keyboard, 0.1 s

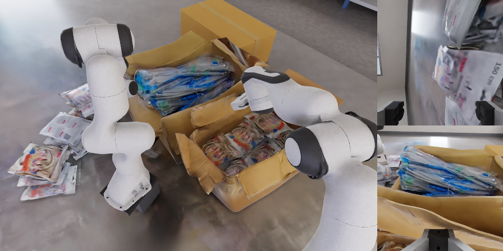R 243 822 826, -51 67 54, 73 0 68, 0. L -486 931 976, -79 47 39, 42 88 -21, 78. Camera 1257, 0 78 62, 100 0 0

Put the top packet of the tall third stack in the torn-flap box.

R> a11 r1 w13
